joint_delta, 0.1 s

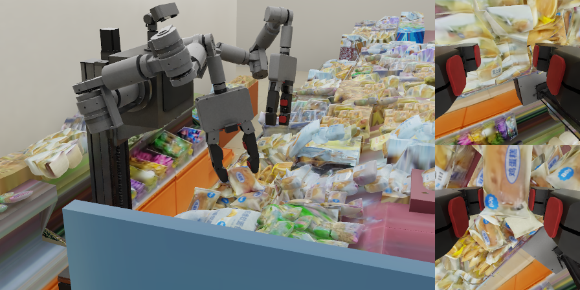R joints 19 88 13 -100 -81 -100 -25, 365 -119 183, 21 3 -98, -80 -57 -19, 94. L joints -155 -46 122 -105 -91 120 -41, 374 410 208, 0 -27 -96, -28 -93 26, 106. Camera 853 -1681 880, -32 88 -34, 94 34 0

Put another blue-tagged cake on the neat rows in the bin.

R520496521510523482492503 L500493506503500501497499
